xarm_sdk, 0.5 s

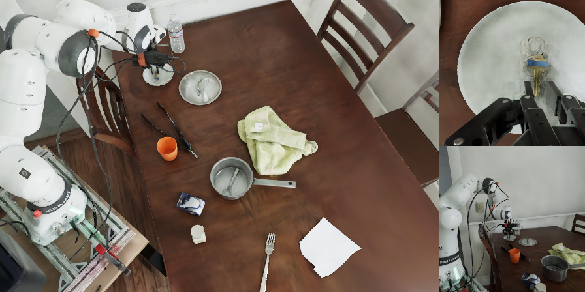R 635 205 28, 0 -1 -100, -72 69 -1, 22. Camera 109 -629 1123, 34 30 -89, 64 -76 0
arm.set_servo_cartesian([635.4, 205.3, 28.3, -179.6, -0.2, -133.6])
arm.set_gripper_position(214)

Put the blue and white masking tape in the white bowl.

arm.set_servo_cartesian([623.3, 187.5, 69.5, -179.6, 0.1, -136.0])
arm.set_gripper_position(632)
